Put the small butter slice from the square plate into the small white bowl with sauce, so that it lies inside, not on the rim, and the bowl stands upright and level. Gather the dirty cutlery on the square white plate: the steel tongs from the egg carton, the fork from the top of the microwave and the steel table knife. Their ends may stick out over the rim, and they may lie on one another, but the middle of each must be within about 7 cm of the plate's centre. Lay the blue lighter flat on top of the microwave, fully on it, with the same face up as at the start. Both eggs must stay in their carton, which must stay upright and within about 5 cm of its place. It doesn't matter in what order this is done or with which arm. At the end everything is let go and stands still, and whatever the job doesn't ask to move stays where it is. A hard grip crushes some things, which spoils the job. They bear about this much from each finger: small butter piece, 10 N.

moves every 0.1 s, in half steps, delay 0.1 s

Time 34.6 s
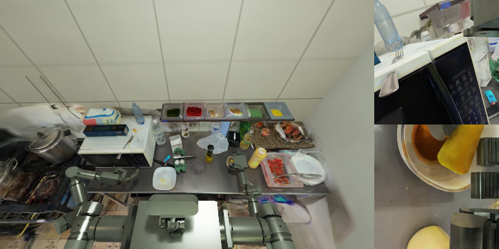C550 R597792394504598521447520418023e592759266 L382746363500536593600501500129e342741291

R504502500
R505500502500502500500
R505500502
hold
hold
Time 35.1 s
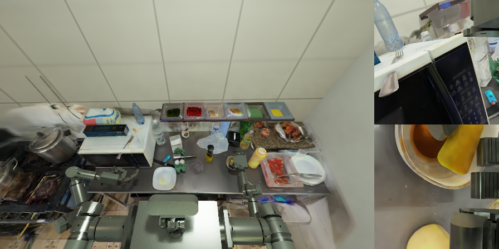C550 R598792395505598521446520418023e591759266 L382746363500536593600501500129e342741291

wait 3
R500508500
R498518501
R498520501
R500520500
R500516500
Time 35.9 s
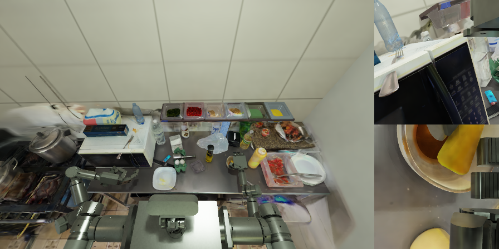C550 R598795395504598521446520418023e589759267 L382746363500536593600501500129e342741291

R498510501
R498502501500500500516
R500498500500500500516
R500484500500500500506
R500474500
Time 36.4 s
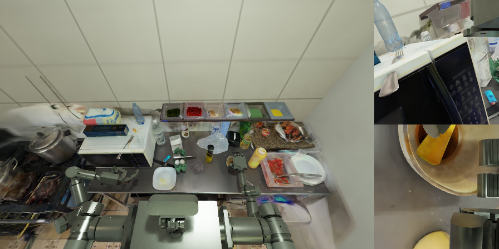C550 R598796395505598521446520418033e588759267 L382746363500536593600501500129e342741291

R508452482496508500516
R517432466489516500516
R522426453483520500530
R527432442479524502525
R516462464488514502511
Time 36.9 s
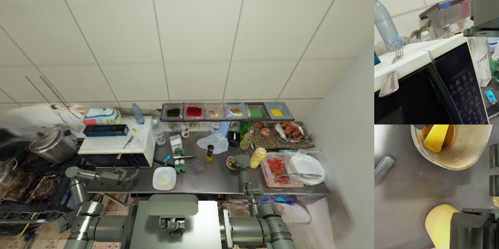C550 R602780388507599511436513424066e592759263 L382746363500536593600501500129e342741291

R503490492
hold
hold
hold
R511520479496504501500e492498479
R539566425491512504500e472490434
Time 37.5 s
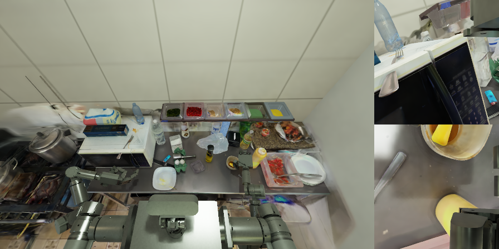C550 R603778384507600507433510426071e591759260 L382746363500536593600501500129e342741291

R572608359482520505500e453474385
R589618313477526502500e442456368
R581596310478526500500e446448382
R556558362486518497500e463458422
R521522443493506498500e486482469
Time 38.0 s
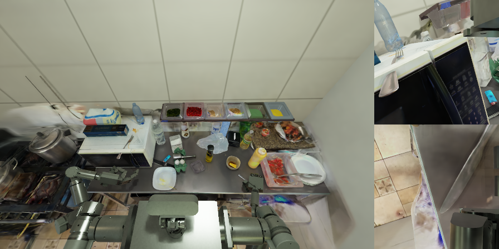C550 R622803345505599490420498440072e581751235 L382746363500536593600501500129e342741291

R505504490
hold
hold
hold
R498500501e502500499
R494504502498498501500e515502499
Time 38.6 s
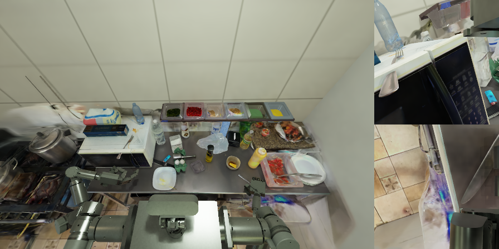C550 R623804341505599488419497441072e580749232 L382746363500536593600501500129e342741291

R492510501494496502500e535504497
R494510502492496501500e552504497
R498508501492498501500e562502500
R504504500e568500499
R511496502499502496500e572498502
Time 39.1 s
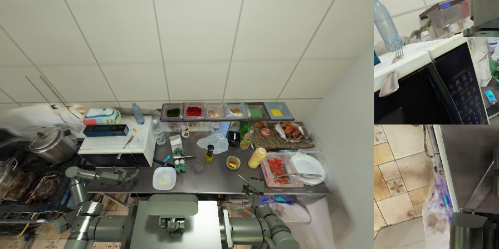C550 R621806342501599484420491440072e591750232 L382746363500536593600501500129e342741291

R517488506500506494500e569496506
R519480510504506494500e563494508
R515478511509504495500e554492507
R512480508509504496500e541492506
R508486505506504498500e523496504
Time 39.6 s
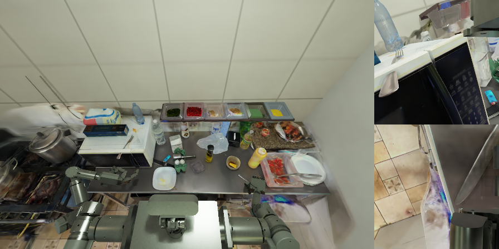C550 R624803344503599487418495444072e607749233 L382746363500536593600501500129e342741291

R503494503e508500503
hold
hold
hold
hold
hold
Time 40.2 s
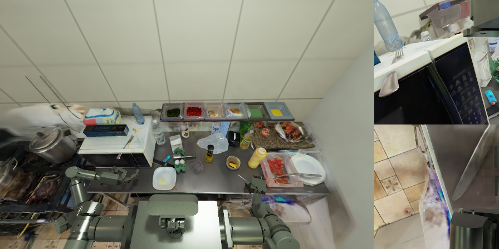C550 R625802344504599488417497445072e609748233 L382746363500536593600501500129e342741291

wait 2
R500502500
R500504500
R500504500
R500504500
R500506500
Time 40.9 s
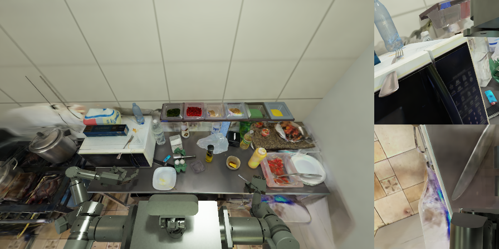C550 R625802344504599488417497445072e609748233 L382746363500536593600501500129e342741291

R500506500
R500504500
R500504500
R500506500
R500506500
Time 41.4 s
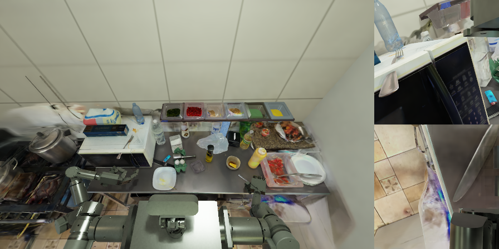C550 R625804344504599488417497444072e609748233 L382746363500536593600501500129e342741291

R500504500
R500504500
R500504500
R500506500
R500506500
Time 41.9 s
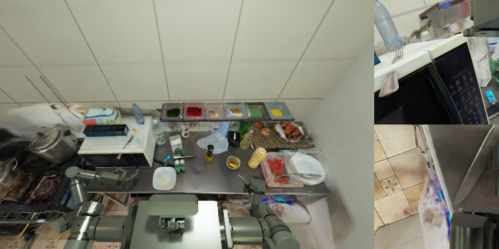C550 R625805344504599488417497444072e608748233 L382746363500536593600501500129e342741291

R500506500
R500504500
R500504500
R501504502
R501504502
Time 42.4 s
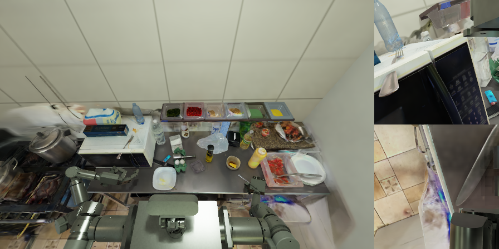C550 R625806344504599488417497444072e608749234 L382746363500536593600501500129e342741291

R500506500
R500506500
R500504500
R500504500
R500506500
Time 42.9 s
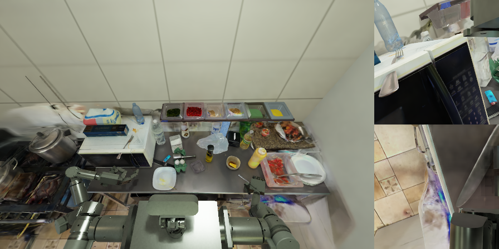C550 R625807344504599488417497444072e607749234 L382746363500536593600501500129e342741291

R500506500
R500500500
R500500500
hold
hold
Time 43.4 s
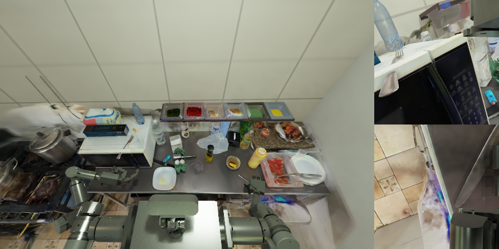C550 R625808344505599489417498444071e607749234 L382746363500536593600501500129e342741291

R499504498
R499506498
R489504494500508500500
R479502489500518500500
R479500489500520500500
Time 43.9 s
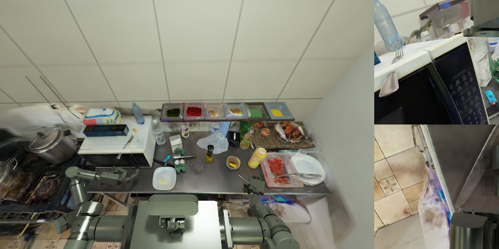C550 R624808344505599489415499448071e603750234 L382746363500536593600501500129e342741291

R479502489498520501500
R476502488500522500500
R479500489501518502500
R482500488500518500500
R480502488500520500500
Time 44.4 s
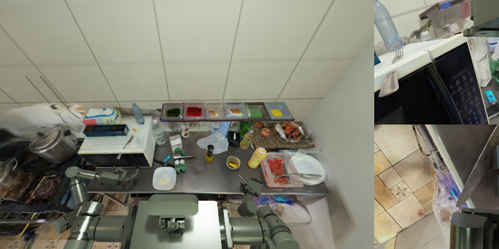C550 R619808341503599488407498464072e586753236 L382746363500536593600501500129e342741291

R481500490500518500500
R489500494500510500500
R489502494500510500500
R486502492500514500500
R486502492499514503500
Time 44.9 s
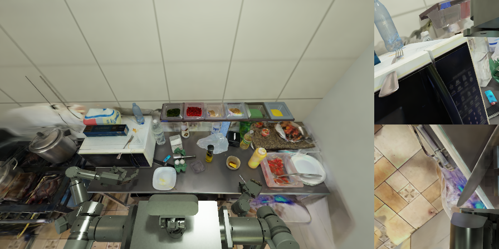C550 R615808339501599488403499477072e575753239 L382746363500536593600501500129e342741291

R486502492499512503500
R492502495500508500500
R493502494500508500500
R493502492500510500500
R491502493500510500500
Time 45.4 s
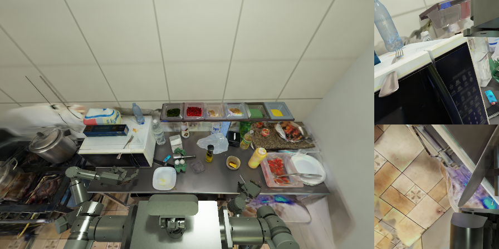C550 R613808338499599489401498487072e568753242 L382746363500536593600501500129e342741291

R492502495498508501500
R492502495498508501500
R492502495500508500500
R494502496500506500500
R496500495500506500500e508506505
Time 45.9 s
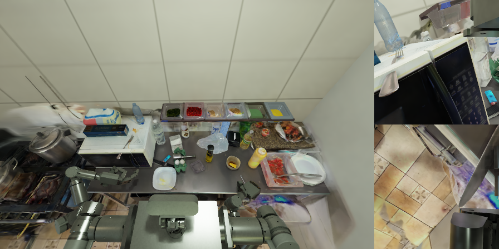C550 R611808337498599489400498495072e564753245 L382746363500536593600501500129e342741291

R494502496500506500500e511506506
R495502498498504501500
R497502497498504501500
R494502496500506500500
R494502496
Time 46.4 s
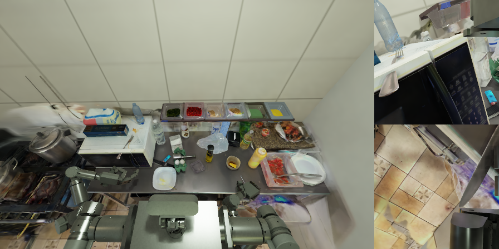C550 R610808336498599489400498500072e565753247 L382746363500536593600501500129e342741291

R496502495500504500500e508506505
R496502495500506500500e512506508
R494502496498506501500
R494502496498506501500
R497502497
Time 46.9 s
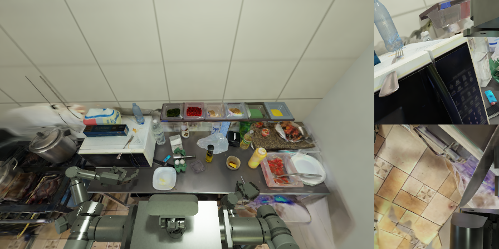C550 R609808335497599489400498505072e565754248 L382746363500536593600501500129e342741291

R497500497500502500500
hold
Re511506502
Re511506502
hold
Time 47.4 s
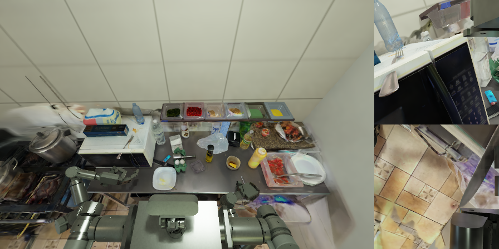C550 R608808335497599489400498507072e564754249 L382746363500536593600501500129e342741291

hold
hold
R500492500
R500482500
R509492496510500498493
R521506492522498496493
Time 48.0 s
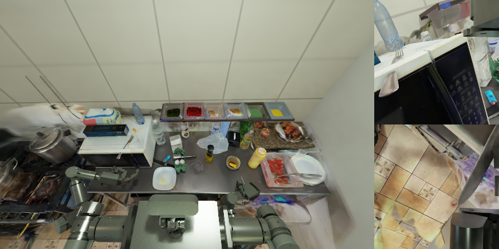C550 R608806334496599490400497507071e565754248 L382746363500536593600501500129e342741291

R518506491518498495500
R520506490515498494493
R522508491521496494493
R518506491515496494500
R519506493517498494493
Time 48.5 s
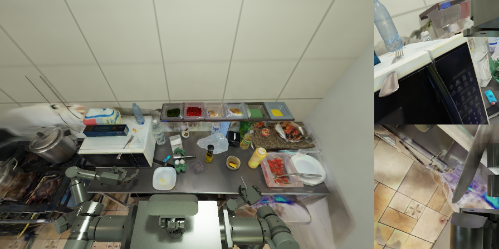C550 R613808332500600508400499505056e572753240 L382746363500536593600501500129e342741291

R523508493523498493493
R519504493515498494500
R519506493516496496494
R521508492521496494493
R518506491515498494500
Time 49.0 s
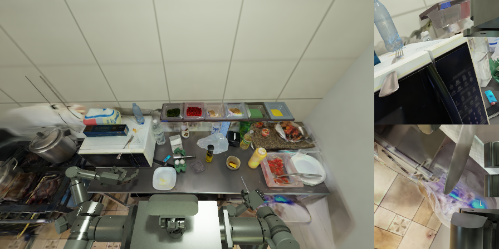C550 R618810330504596527400503503044e578753237 L382746363500536593600501500129e342741291

R509512496506498498492
R502518499501500497491
R499514498
R500512500
R500514500
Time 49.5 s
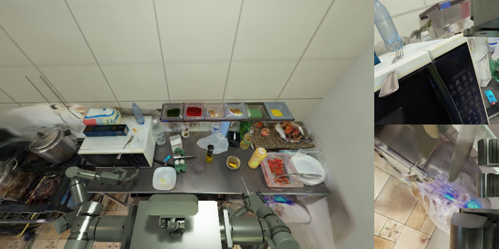C550 R620814329506595531400505502031e581754238 L382746363500536593600501500129e342741291

R500514500
R501510502
R501506502500500500493
R500506500500500500493
hold
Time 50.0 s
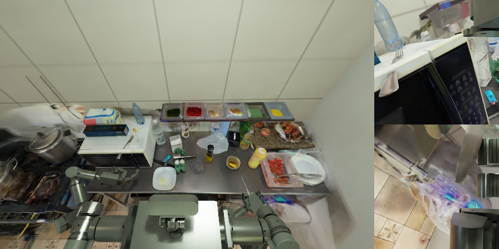C550 R620816329506595531400506502027e581754239 L382746363500536593600501500129e342741291

hold
R500500500501500502485
R500500500500500500485
R500500500500500500506
hold
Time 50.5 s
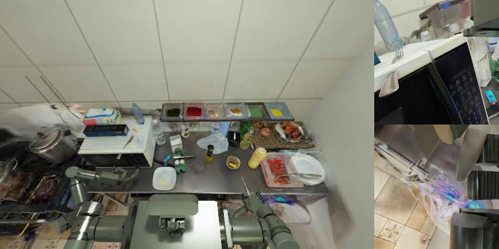C550 R620817329506595531400505503011e581754239 L382746363500536593600501500129e342741291

hold
hold
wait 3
R500478500
R498456501
R498474501
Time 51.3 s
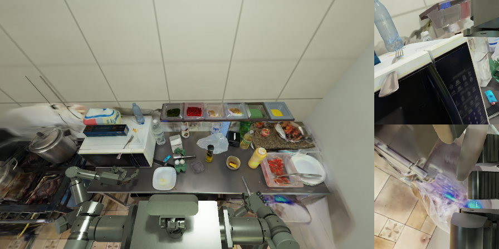C550 R620813329506595531400505503011e581754238 L382746363500536593600501500129e342741291

R499494498
hold
hold
hold
hold
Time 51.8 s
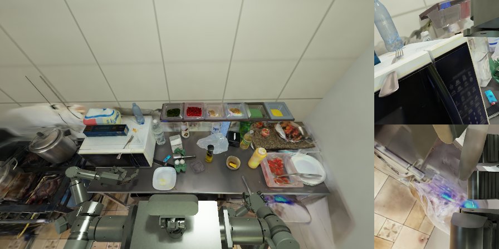C550 R620811329507595531400506503011e581753236 L382746363500536593600501500129e342741291

hold
R498474501
R498448501
R477430507498488501500
R455420511497480503500
R442422512498476505500
R440420512498476505500
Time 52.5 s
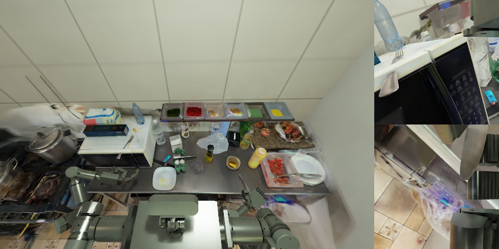C550 R613795331502596530400504493011e580749228 L382746363500536593600501500129e342741291

R439420513498474505500
R436422512498474505500
R447432512497478503500
R455446511499482503500e509496490
R476468505501490502500e511500496
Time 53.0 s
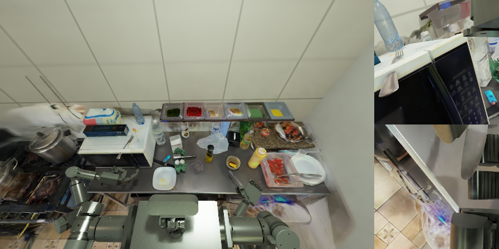C550 R598775334492596526404500471011e580744220 L382746363500536593600501500129e342741291

R494492502
hold
hold
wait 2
R493502503501498502500e499502503
R470506516501494502500e495508510
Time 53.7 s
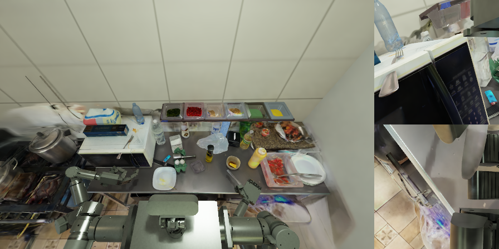C550 R596772335491596526405500468011e582744220 L382746363500536593600501500129e342741291

R437512531501486504500e490516523
R406516545503478507500e489522532
R382520554501472508500e484528543
R357520562501466508500e480532553
R334518564503460507500e478534564
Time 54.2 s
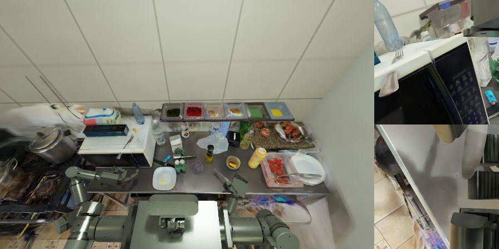C550 R572777345482595525413496450011e579749228 L382746363500536593600501500129e342741291

R318518562505456507500e477532573
R310516557504454505500e475530580
R304514548503452503500e472526588
R308514536503450501500e473520590
R314516525501450497500e472514594
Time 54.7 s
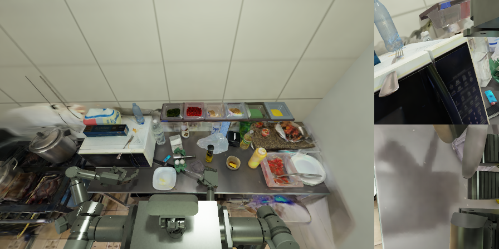C550 R522782359469594516443495418011e572757249 L382746363500536593600501500129e342741291

R322518517500452496500e470508600
R339520511501454491500e472500599
R358524504500456489500e472492594
R379530498498460488500e474486589
R401530500497464486500e477480584
